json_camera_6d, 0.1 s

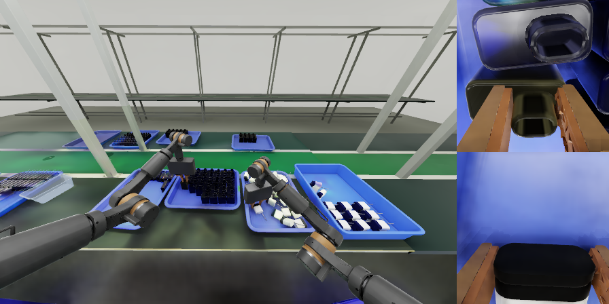R 146 279 674, -1 85 53, 94 -17 28, 37. L -256 164 755, -1 85 53, 100 3 -4, 17. Base. Camera 613, 0 -85 -53
{"right": {"position": [0.146, 0.279, 0.674], "rotation": [-0.327, -0.500, 0.802, 0.945, -0.167, 0.281], "gripper": 0.037}, "left": {"position": [-0.256, 0.164, 0.755], "rotation": [0.051, -0.533, 0.845, 0.999, 0.031, -0.040], "gripper": 0.017}, "base": [0.000, 0.000, 0.000]}

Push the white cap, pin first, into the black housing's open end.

{"right": {"position": [0.144, 0.279, 0.673], "rotation": [-0.334, -0.498, 0.800, 0.943, -0.168, 0.289], "gripper": 0.000}, "left": {"position": [-0.256, 0.164, 0.755], "rotation": [0.052, -0.533, 0.845, 0.999, 0.032, -0.041], "gripper": 0.000}, "base": [0.000, 0.000, 0.000]}
